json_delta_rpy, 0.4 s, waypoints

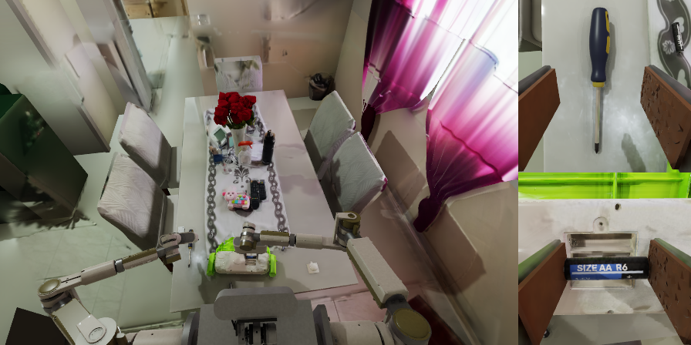R 413 18 79, 0 -1 -100, -5 -100 1, 50. L 489 336 129, 41 4 -91, 10 -100 0, 52. Camera -73 -2 1302, 64 -2 -77, -4 -100 0

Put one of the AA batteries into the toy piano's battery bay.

{"right": {"position": {"x": 3.1, "y": -1.1, "z": -13.3}, "rotation": {"roll": 0.0, "pitch": -0.4, "yaw": 0.0}, "grip": 0.46}, "left": {"position": {"x": -1.3, "y": 1.0, "z": -2.8}, "rotation": {"roll": 0.3, "pitch": 0.1, "yaw": 0.0}}}
